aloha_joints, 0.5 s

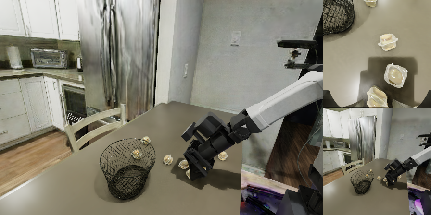R joints 11 99 53 -9 6 8, 375 57 20, 59 0 -81, 0 -100 1, 52. Camera 295 545 444, 41 -84 -35, -89 -46 7
[0.184, 1.722, 0.926, -0.157, 0.110, 0.144, 0.70]

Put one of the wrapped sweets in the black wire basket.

[0.177, 1.752, 0.911, -0.092, 0.108, 0.136, 0.64]
